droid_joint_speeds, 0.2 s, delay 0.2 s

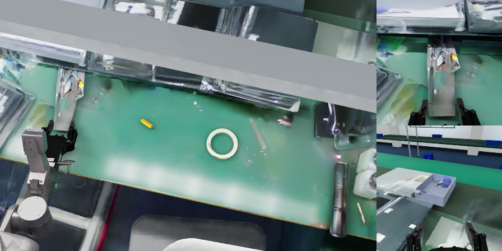R joints -14 29 29 -125 28 40 25, 471 -339 290, 94 26 -22, 26 -96 0, 70. L joints 40 36 -4 -109 -35 1 9, 383 383 26, 91 1 -40, 1 -100 0, 47. Camera 101 33 1089, 28 2 -96, 8 -100 0

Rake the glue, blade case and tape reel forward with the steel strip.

[0.00, 0.00, 0.00, 0.00, 0.00, 0.00, 0.00, 0.00, -0.54, 0.03, 0.11, 0.37, -0.07, 0.14, -0.07, 0.95]
